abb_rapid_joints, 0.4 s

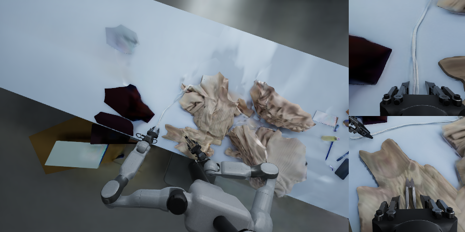R joints -5 73 -81 112 84 -20 51, 280 204 33, 34 57 -75, 86 -50 0, 45. L joints 147 -19 -69 -105 -71 10 -1, 293 503 11, 58 -5 -81, -6 -100 1, 35. Camera 345 355 1385, 7 3 -100, 35 -94 -1
T_ROB_R: MoveAbsJ [-4.9,72.9,-80.7,112.0,84.4,-19.9,50.8], vmax, fine, tool0;
T_ROB_R: g_MoveTo 44.7;
T_ROB_L: MoveAbsJ [146.7,-18.6,-68.7,-104.8,-70.7,10.2,-1.3], vmax, fine, tool0;
T_ROB_L: g_MoveTo 35.4;

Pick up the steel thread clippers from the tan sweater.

T_ROB_R: MoveAbsJ [-5.2,72.7,-80.4,112.0,84.3,-20.0,50.8], vmax, fine, tool0;
T_ROB_R: g_MoveTo 44.0;
T_ROB_L: MoveAbsJ [146.3,-17.7,-67.8,-104.3,-71.2,9.2,-1.8], vmax, fine, tool0;
T_ROB_L: g_MoveTo 36.1;
